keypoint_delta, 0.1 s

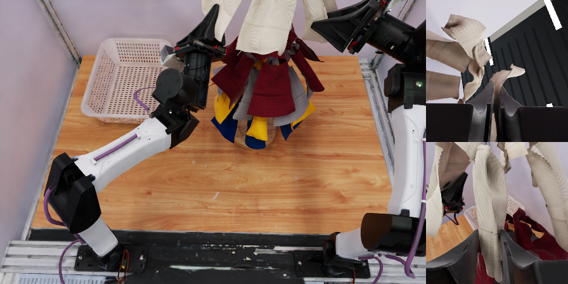R 200 432 513, -82 -15 55, 53 14 83, 26. L -7 445 559, 13 -44 89, -73 -65 -22, 5. Camera 962, -2 87 50, 100 2 0

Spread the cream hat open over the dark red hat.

R505504496516506524489498481 L505505500504504502497498500
